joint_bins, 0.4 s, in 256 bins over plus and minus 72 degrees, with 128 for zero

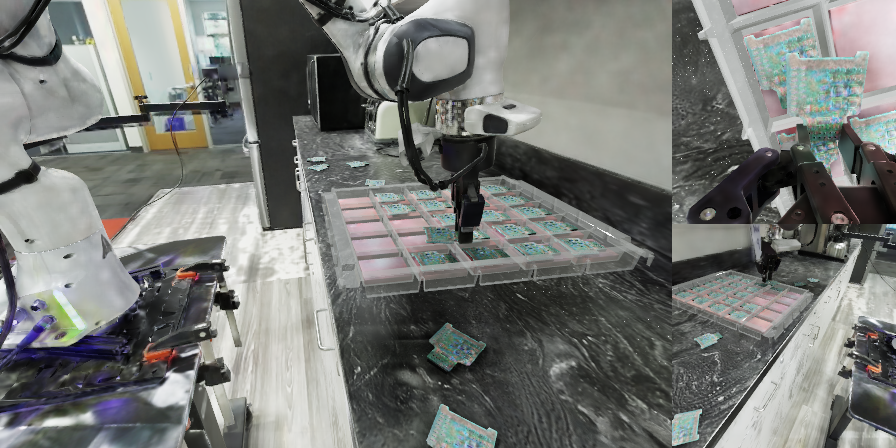R joints -30 27 23 -113 -17 142 23, 633 -95 59, 10 -3 -100, 36 93 1, 29. Camera 334 -521 324, 17 88 -45, 98 -21 -3

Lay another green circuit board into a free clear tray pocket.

134 129 127 125 129 132 118 0
